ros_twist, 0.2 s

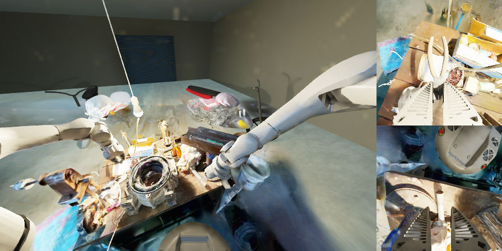R 412 -82 122, 27 18 -94, -55 83 0, 53. L 532 523 137, 23 18 -96, 62 -78 0, 26. Base. Camera 51 27 760, 83 1 -56, 0 -100 -1

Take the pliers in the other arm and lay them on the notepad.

right_twist: {linear: {x: -0.014, y: -0.010, z: -0.031}, angular: {x: -0.01, y: -0.03, z: 0.13}}
right_gripper: {position: 0.054}
left_twist: {linear: {x: 0.009, y: 0.014, z: -0.193}, angular: {x: 0.10, y: -0.14, z: 0.78}}
left_gripper: {position: 0.000}
cmd_vel: {linear: {x: 0.000, y: 0.000}, angular: {z: 0.00}}
